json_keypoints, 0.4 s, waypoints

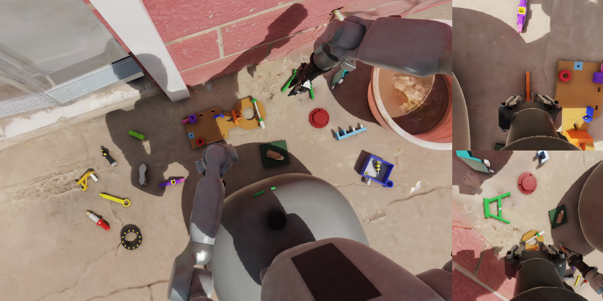R 492 -197 189, -10 33 -94, -86 45 25, 32. L 342 116 8, 0 -1 -100, 100 6 0, 22. Camera 312 99 1142, 5 -2 -100, -32 -95 0
{"right": {"points": [504.0, -237.1, 301.6, 514.4, -208.7, 182.6, 470.1, -185.5, 195.5]}, "left": {"points": [342.0, 117.0, 128.4, 363.1, 117.0, 8.5, 321.5, 114.3, 8.4]}}

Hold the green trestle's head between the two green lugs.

{"right": {"points": [494.0, -350.1, 202.6, 528.6, -339.0, 85.8, 488.5, -313.3, 86.1]}, "left": {"points": [341.8, 116.9, 128.4, 363.0, 117.0, 8.5, 321.3, 114.3, 8.3]}}
